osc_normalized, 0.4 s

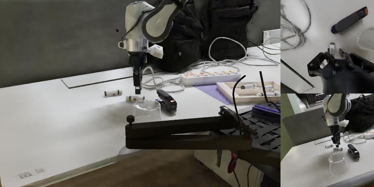R 529 345 55, -3 -1 -100, -82 58 2, 45. Camera -370 870 471, 79 -47 -38, -51 -86 0

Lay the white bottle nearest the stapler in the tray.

[0.005, -0.002, -0.087, -0.001, 0.003, 0.007, -0.01]
